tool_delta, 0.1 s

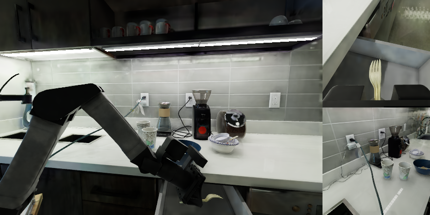R 121 362 398, 81 58 13, 16 1 -99, 8. Camera 315, 0 11 99, 100 1 0

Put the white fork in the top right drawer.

R462504527500499499494
